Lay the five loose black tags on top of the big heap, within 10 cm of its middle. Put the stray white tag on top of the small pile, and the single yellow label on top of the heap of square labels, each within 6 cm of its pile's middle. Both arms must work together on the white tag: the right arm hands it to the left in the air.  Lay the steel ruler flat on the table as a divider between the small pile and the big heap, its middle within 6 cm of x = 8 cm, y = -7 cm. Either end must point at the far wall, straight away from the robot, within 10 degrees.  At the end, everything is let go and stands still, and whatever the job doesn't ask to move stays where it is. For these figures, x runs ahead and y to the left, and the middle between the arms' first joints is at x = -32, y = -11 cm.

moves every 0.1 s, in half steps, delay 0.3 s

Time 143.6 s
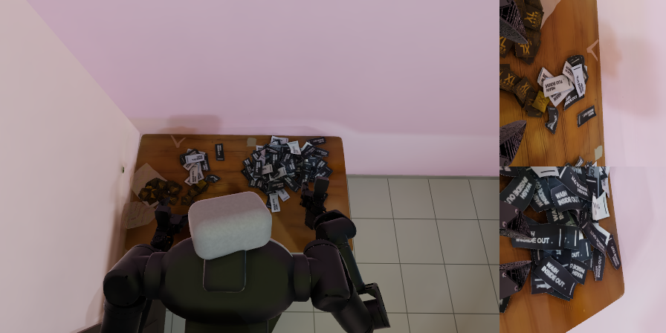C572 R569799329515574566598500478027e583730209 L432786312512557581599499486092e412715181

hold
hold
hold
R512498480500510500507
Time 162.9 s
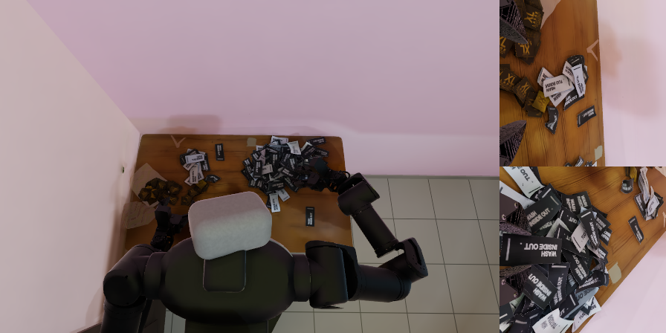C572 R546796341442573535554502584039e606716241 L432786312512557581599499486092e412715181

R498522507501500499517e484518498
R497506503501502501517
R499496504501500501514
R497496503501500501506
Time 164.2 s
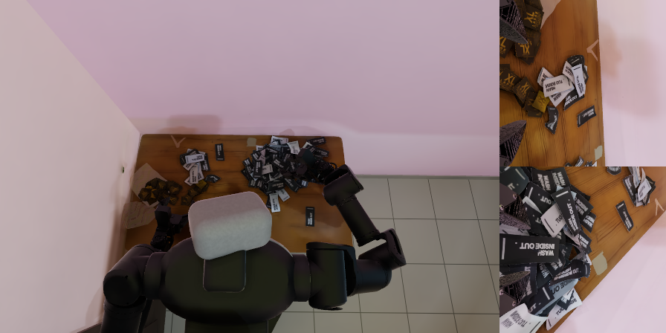C572 R538799351442572539556500583054e599725247 L432786312512557581599499486092e412715181

R504452490500506500500
R525462454504526501500
R542484414507544502500
R551514375501550501500
R553516373503552503500
R551520372503554506500e431480317
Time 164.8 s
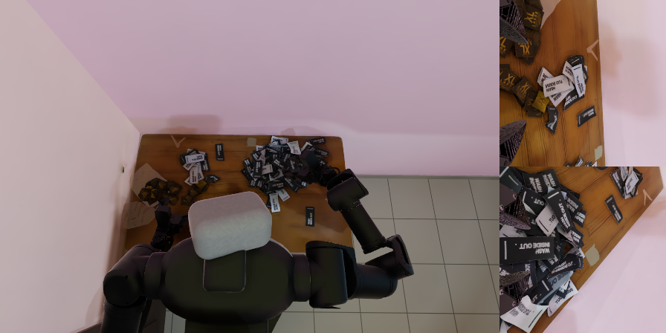C572 R541792346448570549566498575054e601722237 L432786312512557581599499486092e412715181

R553522371503556506500e404472323
R554520375503558506500
R554520375501556504500
R551518381503552503500
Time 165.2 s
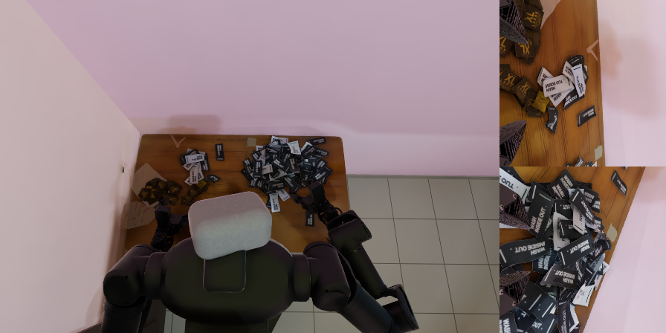C572 R552794324468566568589497545054e594717204 L432786312512557581599499486092e412715181

R546518386503550503500
R532522410499538504500
R521520432497526503500
R512506469500512500500
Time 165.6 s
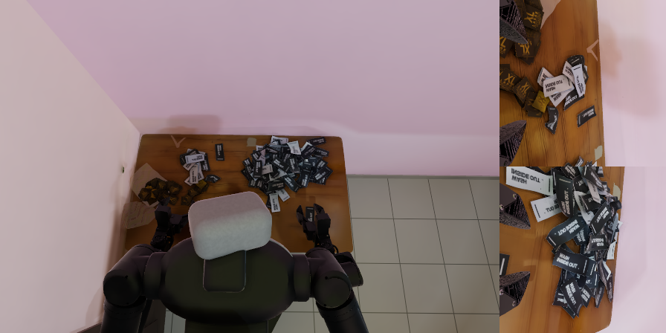C572 R562795305492562578599498512054e576708181 L432786312512557581599499486092e412715181

R502508484e511490500
R500502497e518496505
R496504496
R497504497
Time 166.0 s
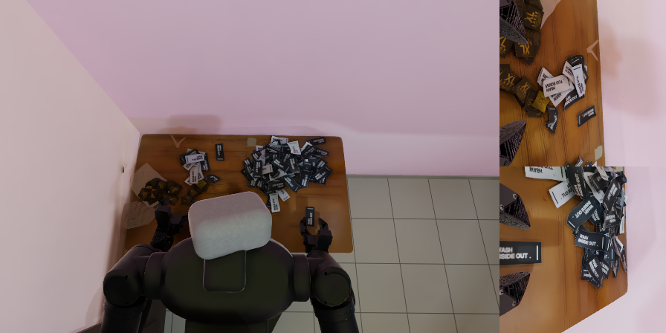C572 R567797292507561579600500491054e564702173 L432786312512557581599499486092e412715181

R499504499
hold
hold
hold
hold
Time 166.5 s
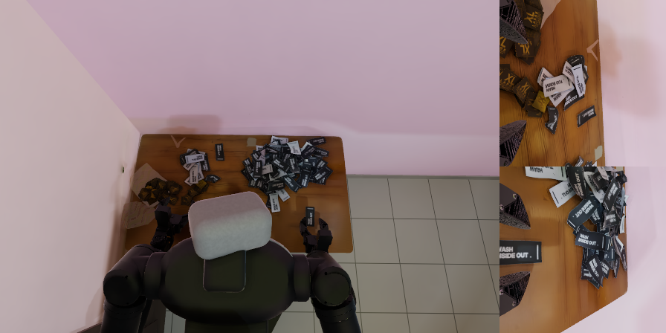C572 R567798291507561579600499491054e566702173 L432786312512557581599499486092e412715181

R501524504
R504548510
R505562517500502500500
R505562520e516550534
R503546517e524534530
R503532511
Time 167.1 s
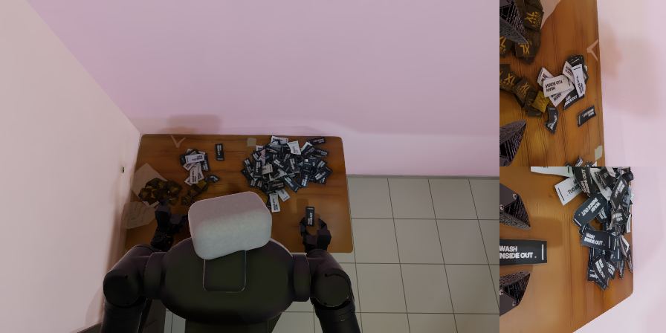C572 R568804292507562578600499491054e566706176 L432786312512557581599499486092e412715181

R501514507
R501504504
R500502500500500500471
R500502497500500500471e520496506
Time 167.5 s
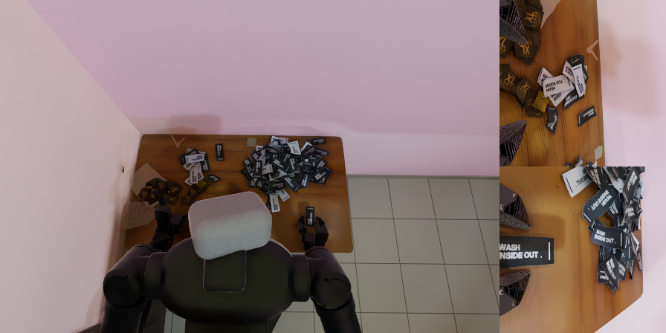C572 R568812295508562578600500491054e569713180 L432786312512557581599499486092e412715181

R500504497499500501477e520496506
R500504494499500501488
R500504494499502501488
R500504494499502499488
